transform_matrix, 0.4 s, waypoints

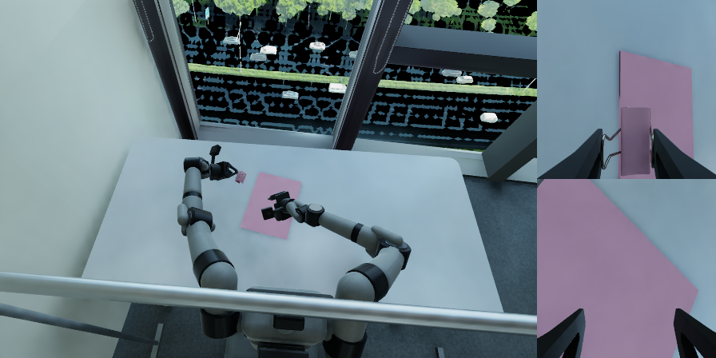R 463 52 107, 33 57 -75, 75 32 58, 59. L 605 235 120, 40 -65 -64, -15 -74 66, 33. Camera -108 45 1259, 52 2 -85, 8 -100 2
right matrix: -0.576 0.747 0.334 0.463 0.753 0.324 0.573 0.052 0.319 0.581 -0.749 0.107; gripper: 0.059
left matrix: 0.903 -0.148 0.403 0.605 0.170 -0.739 -0.652 0.235 0.395 0.657 -0.642 0.120; gripper: 0.033

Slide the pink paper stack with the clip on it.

right matrix: -0.683 0.670 0.291 0.467 0.713 0.524 0.466 0.072 0.160 0.526 -0.836 0.102; gripper: 0.050
left matrix: 0.916 -0.135 0.378 0.605 0.169 -0.724 -0.669 0.220 0.364 0.677 -0.640 0.113; gripper: 0.027
